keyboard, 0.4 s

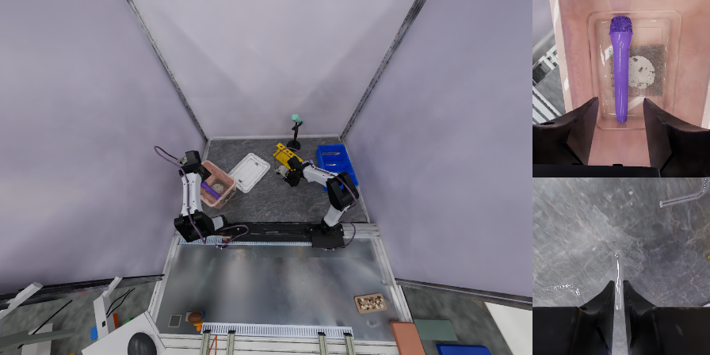R 136 911 453, -33 93 16, 42 -1 91, 10. L -405 756 417, -44 82 36, 64 1 77, 50. Camera 955, -3 87 49, 100 4 0

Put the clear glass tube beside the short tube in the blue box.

R> d58 r55 w37 i2 q2 x10 L> x1
